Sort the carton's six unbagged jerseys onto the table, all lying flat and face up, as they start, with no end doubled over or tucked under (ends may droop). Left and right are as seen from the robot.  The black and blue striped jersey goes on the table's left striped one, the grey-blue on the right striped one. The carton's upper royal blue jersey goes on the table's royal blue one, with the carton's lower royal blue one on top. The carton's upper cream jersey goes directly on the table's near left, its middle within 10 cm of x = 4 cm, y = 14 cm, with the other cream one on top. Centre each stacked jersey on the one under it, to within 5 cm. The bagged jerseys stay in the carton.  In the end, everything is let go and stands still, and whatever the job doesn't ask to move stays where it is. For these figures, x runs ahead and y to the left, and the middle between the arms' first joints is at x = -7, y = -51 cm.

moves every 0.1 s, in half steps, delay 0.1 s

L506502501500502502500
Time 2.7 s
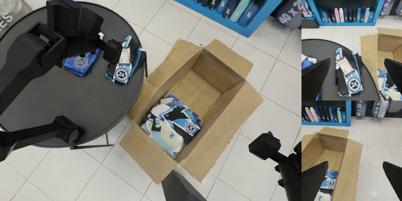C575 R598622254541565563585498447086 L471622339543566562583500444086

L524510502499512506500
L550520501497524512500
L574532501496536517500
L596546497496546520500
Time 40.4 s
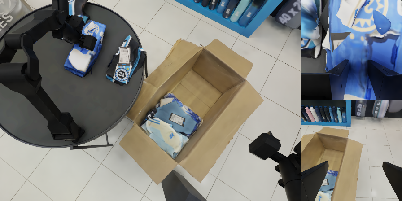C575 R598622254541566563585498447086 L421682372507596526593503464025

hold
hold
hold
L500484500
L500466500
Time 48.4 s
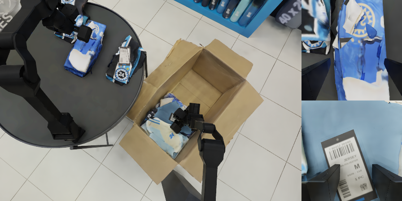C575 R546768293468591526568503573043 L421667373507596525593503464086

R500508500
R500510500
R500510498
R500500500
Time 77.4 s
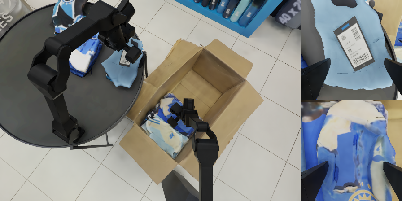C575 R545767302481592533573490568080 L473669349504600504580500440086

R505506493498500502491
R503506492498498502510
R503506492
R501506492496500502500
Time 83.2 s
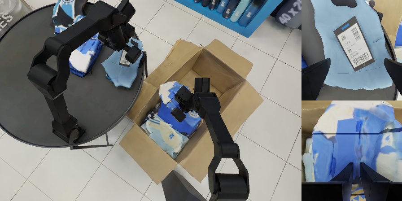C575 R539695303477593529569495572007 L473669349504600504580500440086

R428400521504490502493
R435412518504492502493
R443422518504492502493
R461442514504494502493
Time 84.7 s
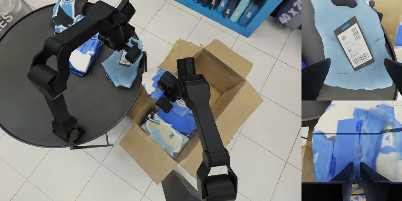C575 R523673308474592529564494577007 L473669349504600504580500440086

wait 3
R474494499502496500493
R405482495504486502493
R321468479507476505493
R264460455507468509493
R258460429507468509493
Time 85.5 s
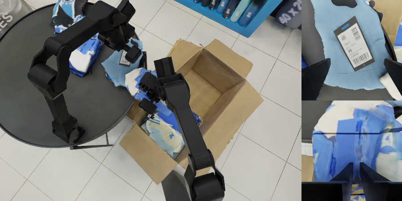C575 R492668304466590529552492585007 L473669349504600504580500440086

R295464420505472508493
R367478437503482506493
R449492475500494502493
R494500499
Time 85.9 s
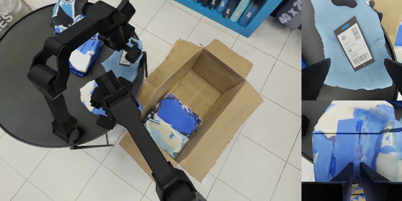C575 R463663292459587526540492591007 L473669349504600504580500440086

R504500504
R502502500
hold
hold
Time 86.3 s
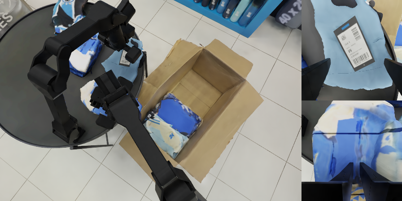C575 R464663293460588526541492591007 L473669349504600504580500440086

hold
hold
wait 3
R495522509
R482572522
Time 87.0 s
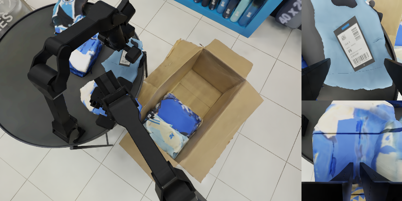C575 R463664293459587526541492591007 L473669349504600504580500440086

R479612528
R484604520
R493550509
R496508502
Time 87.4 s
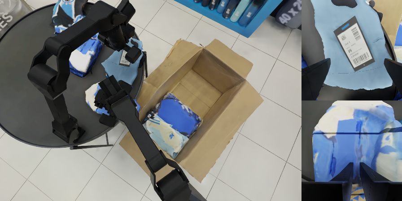C575 R461682297460588526541492591007 L473669349504600504580500440086

hold
hold
hold
hold
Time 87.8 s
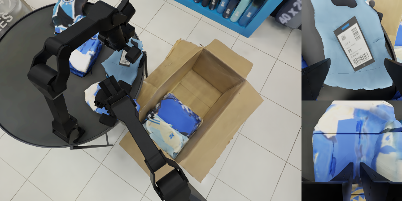C575 R460681297459588526541492591007 L473669349504600504580500440086

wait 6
R502506500
R502510500
R502512500
R500508500502498500493
R500506500
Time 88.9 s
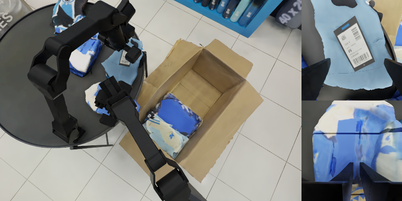C575 R461683297460588526541492591007 L473669349504600504580500440086

R500506500
R500506500
R500508500
R500510500
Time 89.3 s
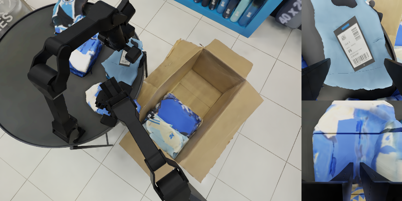C575 R461684297459588526540491591007 L473669349504600504580500440086

R500506500
R502508500
R500510500
R500510500
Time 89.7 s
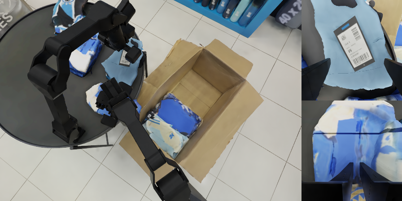C575 R461685297459587526540491591007 L473669349504600504580500440086

R500510500
R500510498
R500512498
R500500500
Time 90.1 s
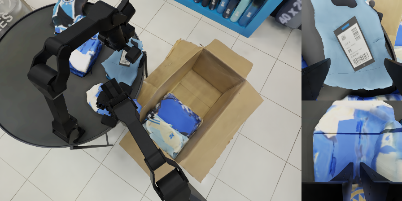C575 R461686297459587527540491591007 L473669349504600504580500440086

R500500500
hold
R500506498
R500504500
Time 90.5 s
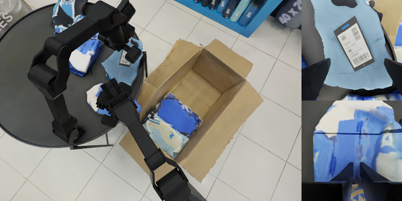C575 R461686297459587527540491591007 L473669349504600504580500440086

R500502500
R500504500500500500518
R500504498500500500518
R500502498500500500516
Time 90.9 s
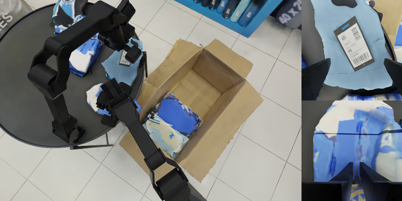C575 R460687297459587527540491591028 L473669349504600504580500440086

hold
hold
hold
hold
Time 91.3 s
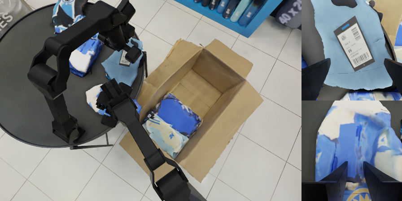C575 R460686297459587527540491591024 L473669349504600504580500440086

hold
R502484500
R502466502
R500444502504500502530
R500434502507500505530
R500442500509500507540
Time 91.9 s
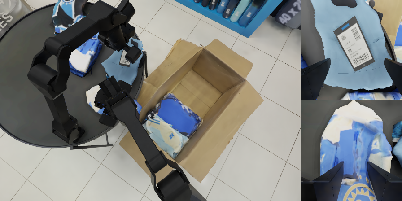C575 R460677297458586529540489591057 L473669349504600504580500440086

R498456500509500507529
R500480500504500504521
R500494498
hold
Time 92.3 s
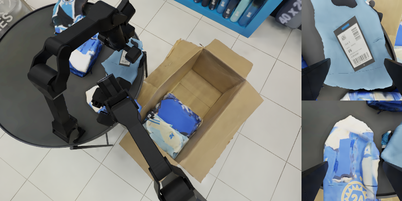C575 R460671297455584532541487590086 L473669349504600504580500440086

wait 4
R511494507500504500500
R546476520500514502500
R596452539502528504500
R648432550502542504500
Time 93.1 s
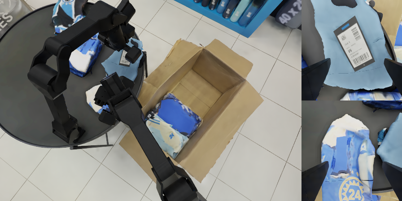C575 R469667301457583536548488587086 L473669349504600504580500440086

R688418548505552506500
R722410532505560508500
R748404510507570509500
R761404480507576509500
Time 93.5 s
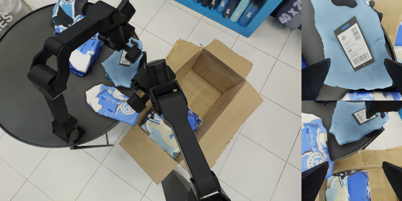C575 R505651308469580552576488564086 L473669349504600504580500440086

R762410446509578509500
R751420413511578509500
R732432387513578509500
R702442368513576507500
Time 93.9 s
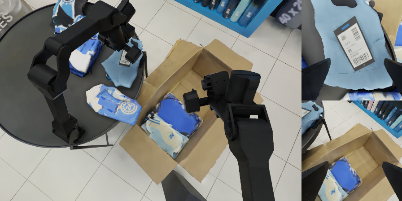C575 R562631293502574568599491508086 L473669349504600504580500440086

R671456359513572507500
R635470358513566505500
R604480371513556505500
R574486390510546503500
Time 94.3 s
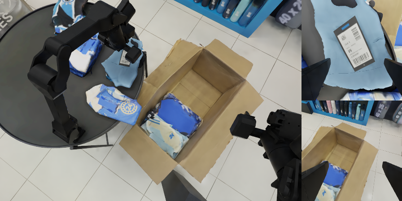C575 R591624265531568566592495461086 L473669349504600504580500440086

R550492417508534501500
R527498451504520502500
R510502481502508500500
hold
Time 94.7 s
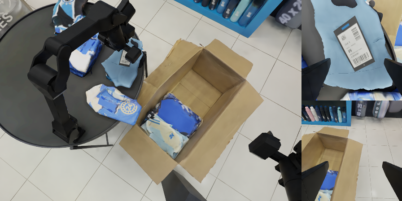C575 R598622254541566563585498447086 L473669349504600504580500440086

hold
hold
hold
L502502496500504500500
L503502486500512500500
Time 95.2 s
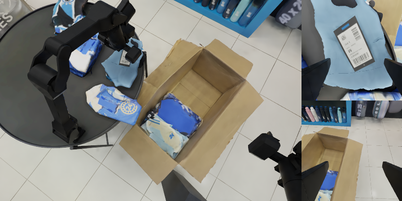C575 R597622254541565563585498447086 L473669349504600504580500440086

L499502470500522500500
L500504456500532502500
L498508442498542502500
L497510430498550502500
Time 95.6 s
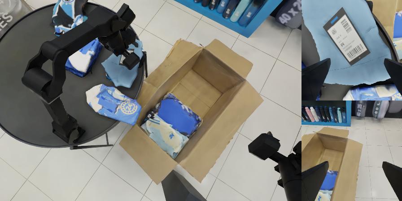C575 R597622254541565563585498447086 L473670341504600503566500424086

L492514422500556500500
L488518415500560500500
L481522411498564500500
L479526410498564500500
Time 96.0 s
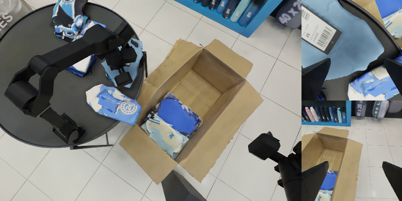C575 R597623254541565563585498447086 L470672324505600500530498405086

L475530410500564498500
L471532414500562498500
L470534421500558498500
L471532429500554498500
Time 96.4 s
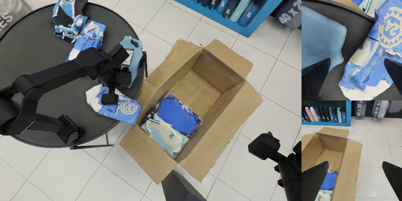C575 R597623254541565563585498447086 L464678307506600496487497401086

L472530438500546498500
L475526450500538498500
L480520464500528498500
L490512477500518500500
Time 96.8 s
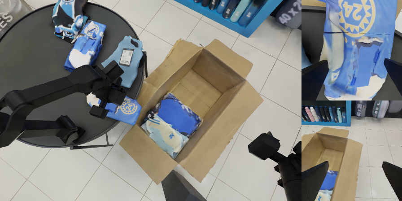C575 R597623254541565563585498447086 L459683297507600493460497408086

L495506490500508500500
hold
hold
hold
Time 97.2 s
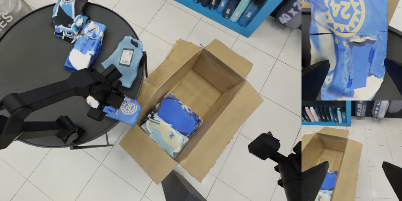C575 R597622254541565563585498447086 L459684296507600493458497409086

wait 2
L504502502500498500479
L506504501500500500479
L508504501500500500492
L508504501502500500508
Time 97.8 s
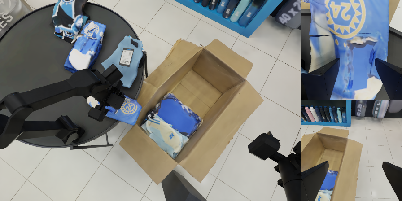C575 R597622254541565563585498447086 L459684296507600493457497410062

L508504499
L506504499
L504506500498498502480
L506506501500498502480
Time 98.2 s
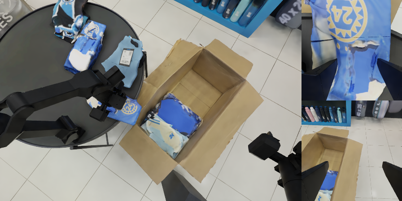C575 R597622254541565563585498447086 L461685296507600494457497410058

L508504501500500500491
L508504501500500500509
L508504501
L506504499
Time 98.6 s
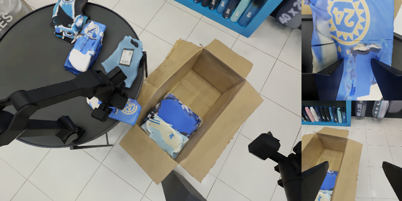C575 R597622254541565563585498447086 L462686296507600494458497409042

L502506502
L500508502
L498510500
L500510498
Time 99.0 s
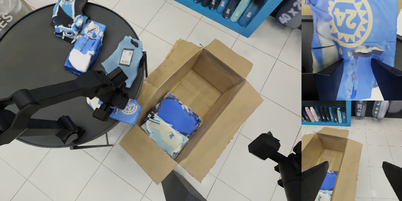C575 R597622254541565563585498447086 L463687296507600494458497409042

L500510500
L500510500
L500510500
L498508500
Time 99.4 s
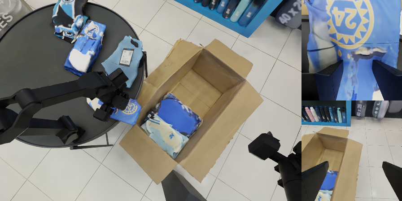C575 R597622254541565563585498447086 L463689296507600494458497409042

L498508500
L500508500
L500500500
L500500500
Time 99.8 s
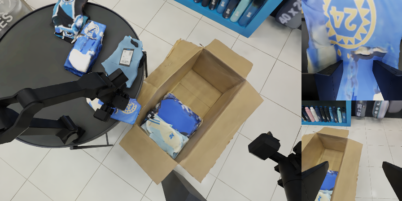C575 R597622254541565563585498447086 L463690296507600494458498409042

L502498502
L500498500
hold
L500500500500500500460
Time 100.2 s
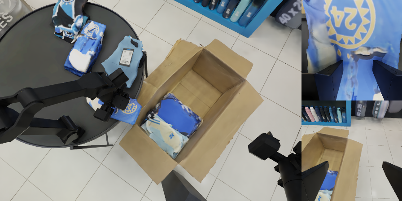C575 R597622254541565563585498447086 L463690296507600494458497409042

L500500500500500500460
L500500500500500500472
L500500500500500500492
L500500500500500500493
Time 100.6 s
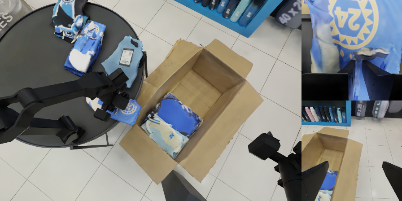C575 R597622254541565563585498447086 L463690296507600494458498409007

L500500500500500500493
L500500500500500500493
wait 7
L500478500
L500456502
L501422514502494498493
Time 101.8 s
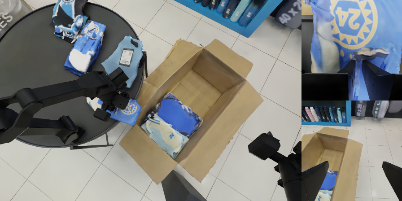C575 R597622254541565563585498447086 L463686296506600494458497409007

L500402524502488498493
L501392546502476498493
L502396560500466500493
L501404572500460500493
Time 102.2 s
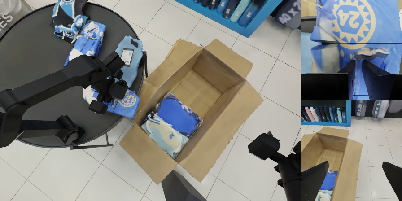C575 R597622254541565563585498447086 L463666305508600495472497404007

L499408576502458500493
L499418570502462500493
L500428562500466500493
L500448544500476500493
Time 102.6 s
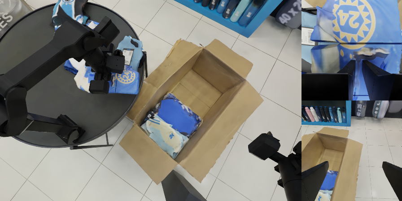C575 R597622254541565563585498447086 L464651319508600497498498400007

L501464530500484500493
L500482516500492500493
L501494506
hold
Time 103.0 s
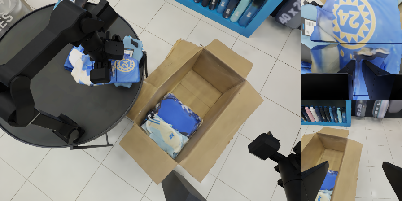C575 R597622254541565563585498447086 L464646323507600498505497400007

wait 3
L496502519502492500493
L482514562502466500493
L458530621500436500493
L426548664500412498493
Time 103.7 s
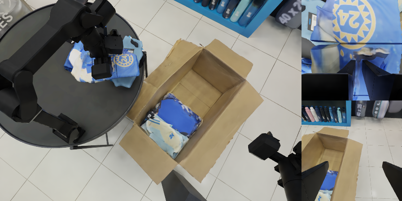C575 R597622254541565563585498447086 L461649334508600500527497404007

L387566680500398500493
L356578671502394500493
L341580644502402500493
L358570606502422498493
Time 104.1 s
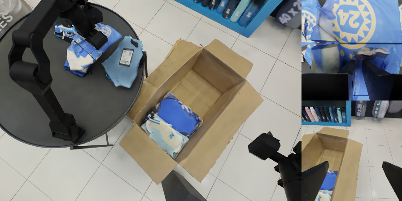C575 R597622254541565563585498447086 L434665367505600505584498445007

L404546562502452498493
L460520524500480500493
L494502505
L504498502
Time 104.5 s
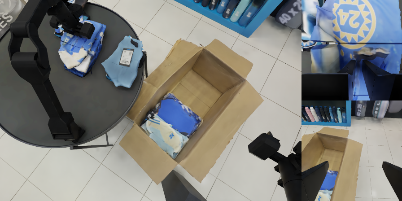C575 R597622254541565563585498447086 L422671375504600506593499464007

hold
hold
hold
L500502500
